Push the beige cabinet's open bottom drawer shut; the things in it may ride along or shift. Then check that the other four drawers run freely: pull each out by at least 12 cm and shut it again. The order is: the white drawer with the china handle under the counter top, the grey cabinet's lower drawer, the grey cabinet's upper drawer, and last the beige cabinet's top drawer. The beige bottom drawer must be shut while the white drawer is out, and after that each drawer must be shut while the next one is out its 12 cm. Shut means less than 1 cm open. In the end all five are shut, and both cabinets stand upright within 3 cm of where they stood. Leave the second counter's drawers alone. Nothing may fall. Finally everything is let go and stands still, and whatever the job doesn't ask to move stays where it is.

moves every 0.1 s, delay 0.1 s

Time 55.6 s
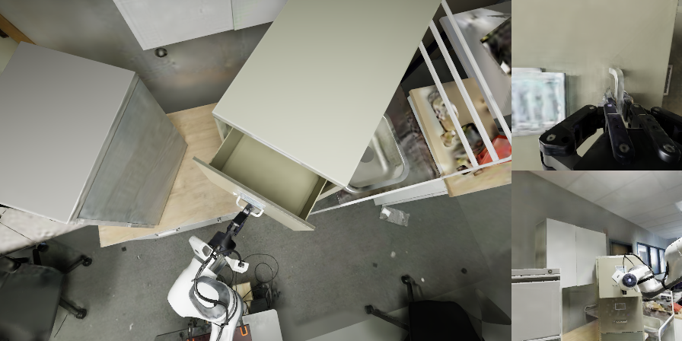C576 R500713276558521579489598482011e465673115

R531500552
R531500552
R530500549
R524500540
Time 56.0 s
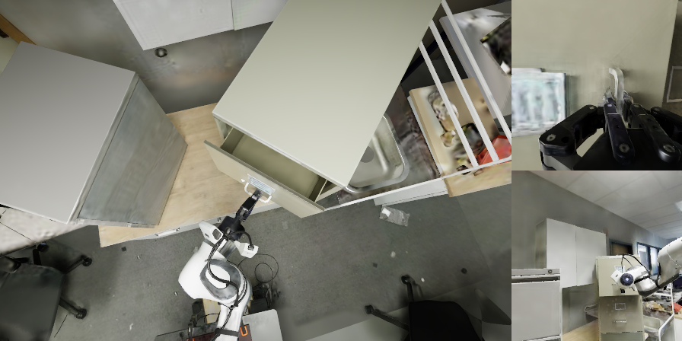C576 R506713288557520579489598483011e467676125

R521500535
R519501530
R516501526
R515501524
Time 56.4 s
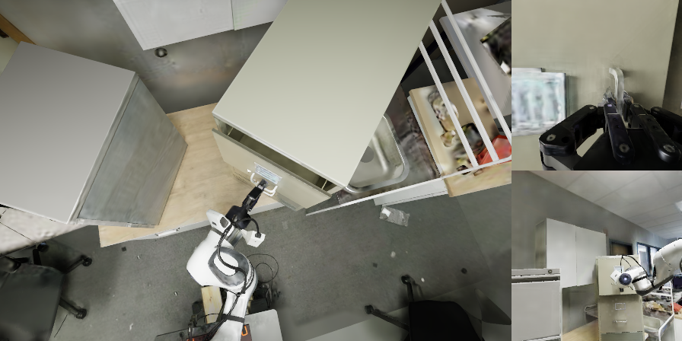C576 R511713295557520579490598483011e469679133

R513501522
R512501520
R511501518
R511501517
